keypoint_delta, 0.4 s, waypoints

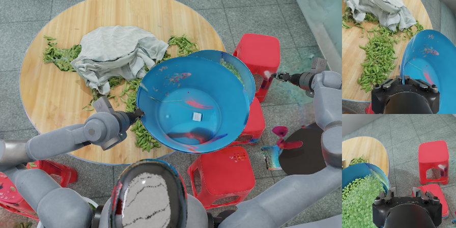R 516 999 692, -23 75 62, 95 30 -1, 45. L -87 913 449, 32 78 54, 77 -54 32, 7. Camera 1206, 2 90 44, 100 -2 0

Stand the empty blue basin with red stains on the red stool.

R500500500496499500505501500 L631509439521503475529495487
